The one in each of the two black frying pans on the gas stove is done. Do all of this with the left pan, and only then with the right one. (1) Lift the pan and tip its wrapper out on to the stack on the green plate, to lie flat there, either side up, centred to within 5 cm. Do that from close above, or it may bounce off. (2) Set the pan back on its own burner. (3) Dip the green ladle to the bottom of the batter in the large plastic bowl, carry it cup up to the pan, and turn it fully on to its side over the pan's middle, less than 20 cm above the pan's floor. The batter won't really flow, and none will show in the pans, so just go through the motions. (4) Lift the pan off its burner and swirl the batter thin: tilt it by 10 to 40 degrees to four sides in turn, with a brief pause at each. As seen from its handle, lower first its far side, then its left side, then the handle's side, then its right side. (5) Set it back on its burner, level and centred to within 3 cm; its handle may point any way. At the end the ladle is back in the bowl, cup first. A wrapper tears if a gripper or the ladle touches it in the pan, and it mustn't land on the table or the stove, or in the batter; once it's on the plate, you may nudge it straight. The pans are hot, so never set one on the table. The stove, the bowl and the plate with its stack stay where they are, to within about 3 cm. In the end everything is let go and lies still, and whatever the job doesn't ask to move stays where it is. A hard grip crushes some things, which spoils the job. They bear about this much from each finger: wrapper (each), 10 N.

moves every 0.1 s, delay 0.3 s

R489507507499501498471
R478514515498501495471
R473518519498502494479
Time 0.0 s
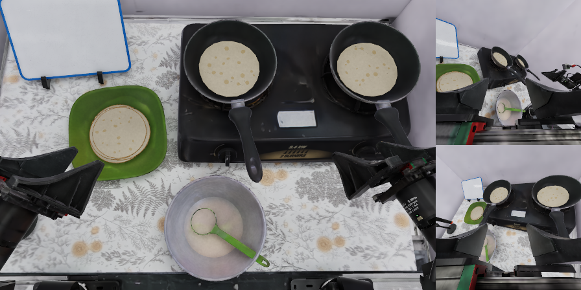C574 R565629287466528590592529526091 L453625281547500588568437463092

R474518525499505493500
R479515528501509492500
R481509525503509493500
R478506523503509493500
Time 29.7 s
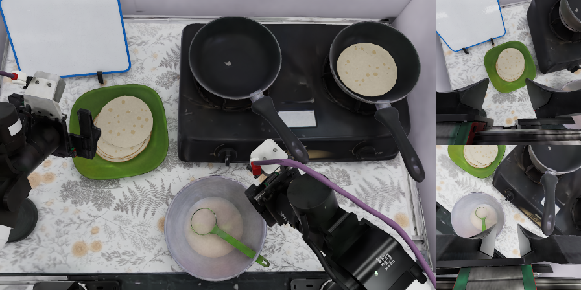C574 R528656273455569557574493567045 L435659304521561577597497477092

R508529467494493493500 L499479467507509498500
R509527468494494493500 L501478466507511498500
R509529467494494493500 L501480466507512498500
R511534462493493492500 L499478464507512498500
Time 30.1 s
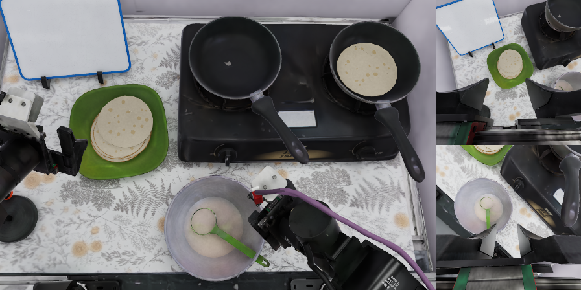C574 R529662262451571551569495572045 L432650297525553581596498471092

R511529469494494492500 L502478468507511498500
R511525475495496492500 L508482477506510499500
R510524480496497492500 L510487487504509499500
R510524480496497492500 L509491493503506499500
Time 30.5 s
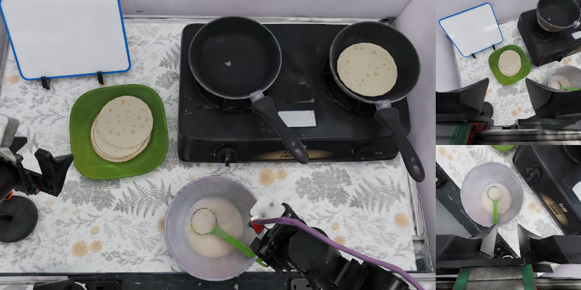C574 R530667251447573543562499578045 L429644288530548583594499466092

R511523484497498492500 L506491494503505499500
R511520488498499492500 L505490495504503500500
R510518491499500492500 L504491496503503500500
R510518493499500492500 L503492497503502500500
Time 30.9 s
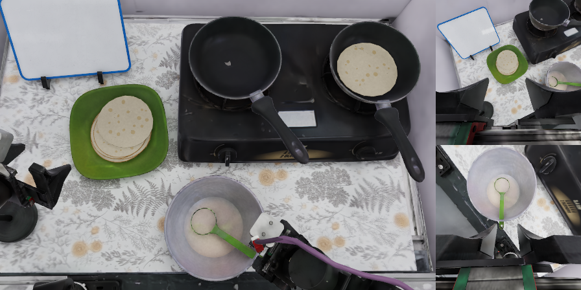C574 R531670244445575537558502582045 L430642285535546582592499462092

R510517494499500492500 L502492497503502500500
R510518495500500491500 L501495498
R510517494500500491500 L500498499
R509515497500500492500
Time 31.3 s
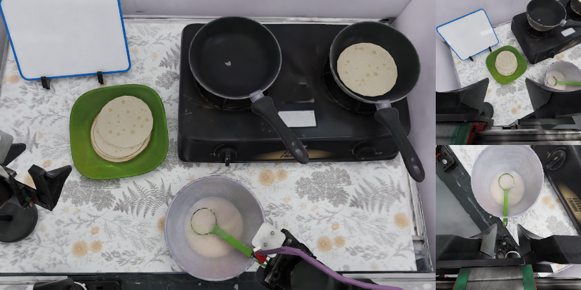C574 R531672240444575535556504583045 L431641284537545582591499459092

R510514500501501492500
R509513503501501492500
R509513503501501492500
R509512503501501492500
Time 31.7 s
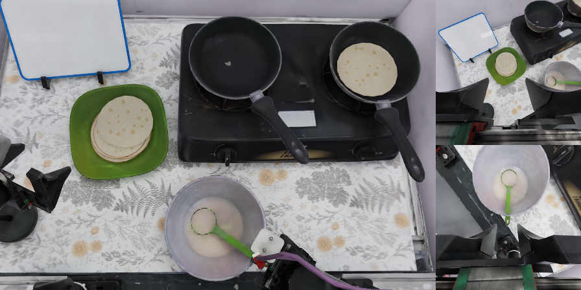C574 R531673237444576533555504584045 L431640284538543582591500459092

R509512503501501492500
R508511503501500493500
R505508502501500494500
R503504501501499497500
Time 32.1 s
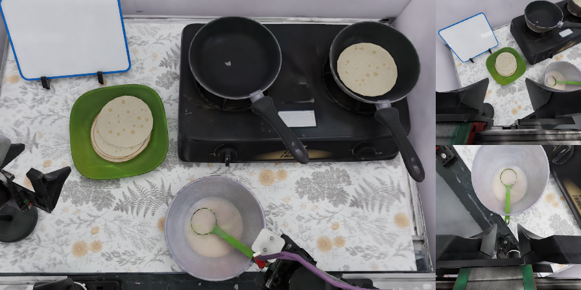C574 R532674238445576533555504583045 L431640284538543582591500459092

hold
hold
hold
hold
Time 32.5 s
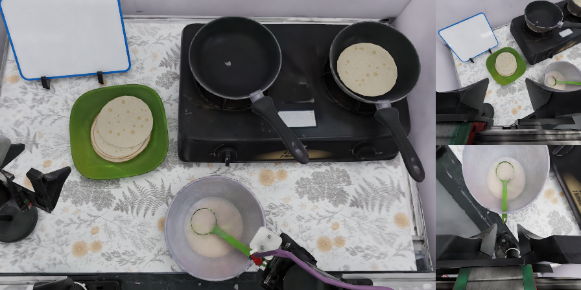C574 R534677238450579534557500582045 L431640284538543582591500459092

R497511499
R495520498
R493525497
R490519499
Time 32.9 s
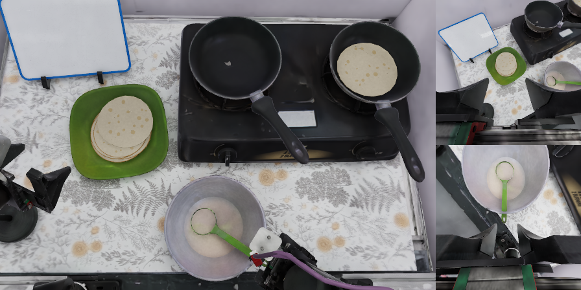C574 R534677238450579534556500583045 L431640284538543582591500459092

R488508502501501505500
R487505503501502506500
R487503504501502506500
R488505503501502505500
